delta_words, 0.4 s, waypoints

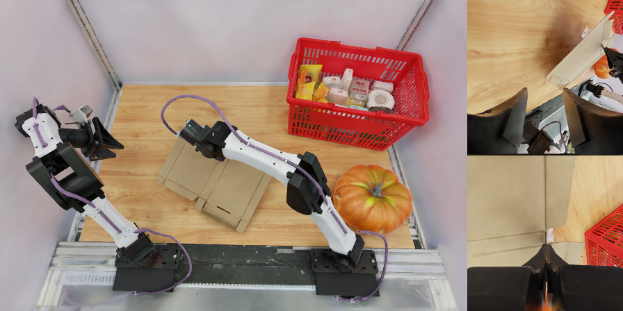R -41 807 496, -1 80 60, 47 -53 71, 1. L -392 774 473, 62 68 39, 68 -71 16, 50. Camera 952, -1 87 50, 100 2 0

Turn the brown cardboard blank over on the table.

R left 8 down 46 away 6 tipnear 9 cw 26 tipleft 22 close 1 L right 0 open 1
